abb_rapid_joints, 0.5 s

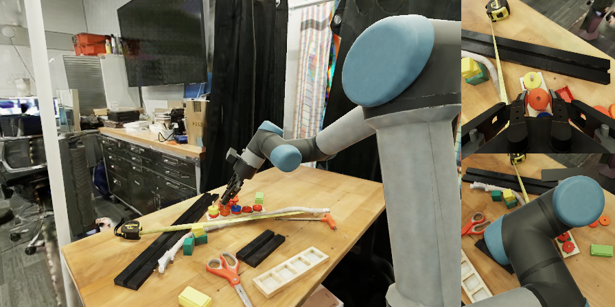R joints -205 -74 107 -137 -60 -65, 647 -12 74, 39 38 -84, 69 -72 0, 33. Camera 80 514 437, 69 -68 -25, -70 -71 -2
MoveAbsJ [-204.7,-73.7,107.1,-136.7,-59.5,-64.6], vmax, fine, tool0;
g_MoveTo 33.0;

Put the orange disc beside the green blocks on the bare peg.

MoveAbsJ [-204.7,-73.4,107.3,-137.2,-59.6,-64.6], vmax, fine, tool0;
g_MoveTo 0.1;
